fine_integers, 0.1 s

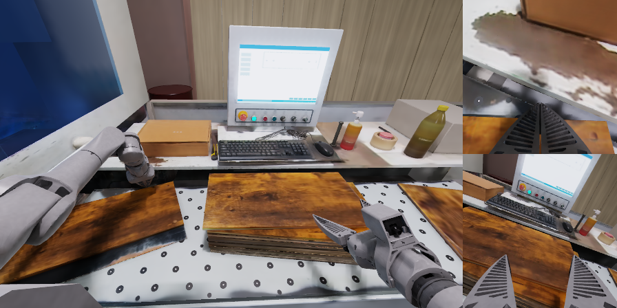R 118 -274 220, 92 -3 -38, 10 -94 33, 119. L 461 416 28, 45 21 -87, 42 -91 0, 0. Base. Camera -225 23 615, 85 -1 -52, -1 -100 0
11822,-27393,22028,24068,3949,16048,11876,46126,41602,2792,-28649,-6257,-7669,0,0,0,0

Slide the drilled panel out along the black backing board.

11837,-27393,21999,24075,3934,16038,11861,46145,41660,2301,-28643,-6260,-7681,0,-4,0,0
